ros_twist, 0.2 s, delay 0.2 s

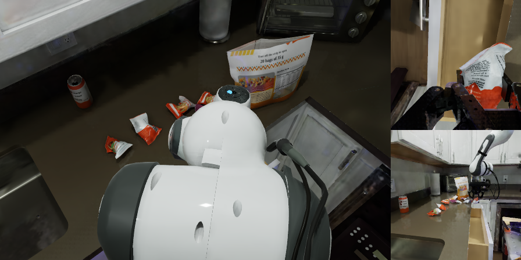R 356 -267 49, -1 1 -100, 96 28 -1, 45. Camera 1 7 911, 50 -25 -83, -46 -89 0

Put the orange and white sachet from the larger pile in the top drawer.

twist: {linear: {x: -0.004, y: -0.003, z: -0.070}, angular: {x: -0.01, y: 0.00, z: 0.02}}
gripper: {position: 0.005}
